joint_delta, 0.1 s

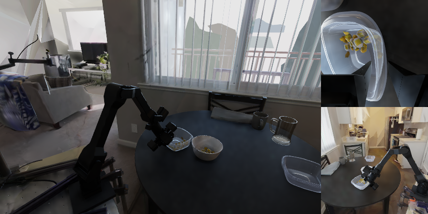R joints 19 124 65 -2 9 106, 446 123 36, 50 1 -86, -86 0 -50, 30. Camera -36 -511 617, 52 75 -41, 83 -56 0

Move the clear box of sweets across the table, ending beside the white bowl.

R502482492491501502499
